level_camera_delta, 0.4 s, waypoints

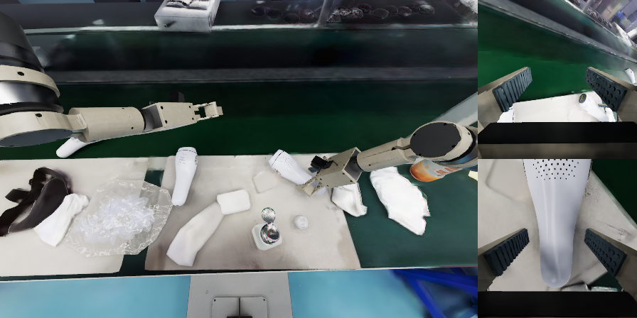R 210 498 180, -26 95 15, 65 6 76, 76. L -83 335 306, 43 63 65, 88 -45 -14, 74. Base. Head 0 63. Camera 527, 0 89 45, 100 0 0

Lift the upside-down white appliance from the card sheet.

R498506501500500500459 L500500500500500500501 B500500500
